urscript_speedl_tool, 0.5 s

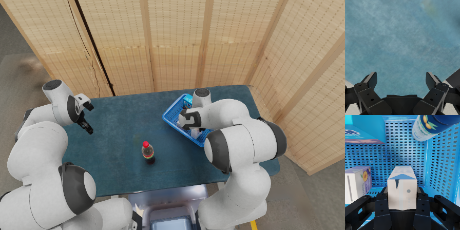R 140 1030 591, 2 100 -1, 77 -2 -64, 37. L -457 871 501, 0 100 0, 78 0 -63, 85. Camera 1148, -1 83 55, 100 1 0

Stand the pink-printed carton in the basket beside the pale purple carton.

speedl(in_tool([-0.007, 0.000, 0.025, 0.00, 0.00, 0.00]), a=5) # right
rq_move(255) # right
speedl(in_tool([0.000, 0.000, 0.000, 0.00, 0.00, 0.00]), a=5) # left
rq_move(1) # left
